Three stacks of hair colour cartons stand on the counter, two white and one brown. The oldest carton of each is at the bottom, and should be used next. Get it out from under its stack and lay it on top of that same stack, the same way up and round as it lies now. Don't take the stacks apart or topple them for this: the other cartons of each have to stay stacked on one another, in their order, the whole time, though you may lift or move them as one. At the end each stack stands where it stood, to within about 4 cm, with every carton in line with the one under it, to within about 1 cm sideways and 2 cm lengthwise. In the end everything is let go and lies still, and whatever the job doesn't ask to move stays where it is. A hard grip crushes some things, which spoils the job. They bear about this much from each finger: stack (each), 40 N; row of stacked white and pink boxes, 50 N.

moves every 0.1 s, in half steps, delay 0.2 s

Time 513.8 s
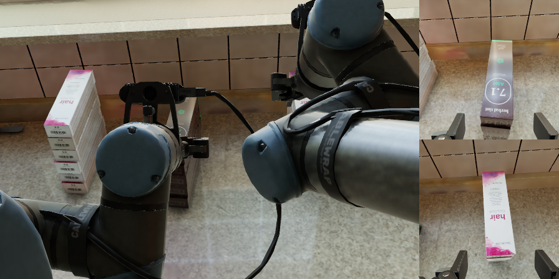C544 R541642416504585553600499494073 L482652400501562579600501497074

R503506564469496501500 L618610495515498500500
R504506547478496503500 L616610504508500500500
R500504521490498501500 L625604511
R500502513 L632594513
R499504503 L642562519
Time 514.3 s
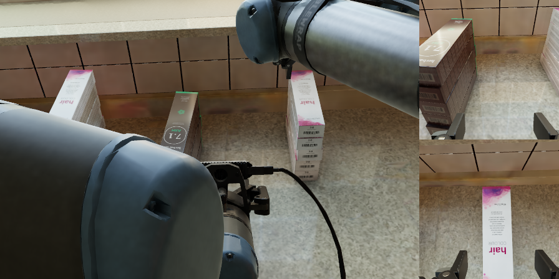C544 R542643431501596529600500498073 L502671396500547588600501499074

L647540521
L629512525
L609506527
L563498520
L537500511
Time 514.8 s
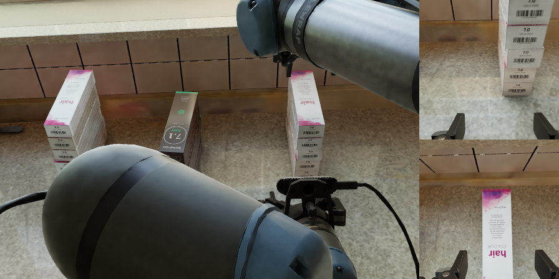C544 R542643433500596528600500499073 L535685400501547588600500499074

L509500501
L504500501
hold
hold
L501498504
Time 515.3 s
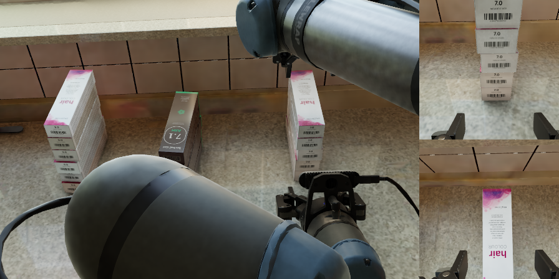C544 R542643433500596528600500499073 L542685402501547588600500499074

L500498508
L500500527
L499502542
L499502565
L500502575
L500500580
L500500575
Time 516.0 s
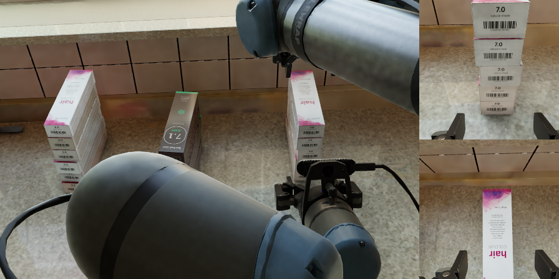C544 R542643433500596528600500499073 L542685409501547588600500499074

L501500558
L501500544
L500500521
L499500511
L499500503500500500460
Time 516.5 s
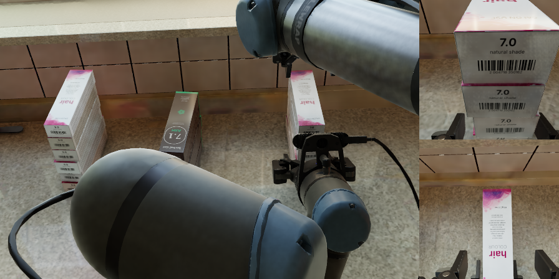C544 R542643433500596528600500499073 L542685424501547588600500499074

L501500502500500500460
L501500502500500500460
L501500502500500500460
L501502502500500500460
L500500500500500500460
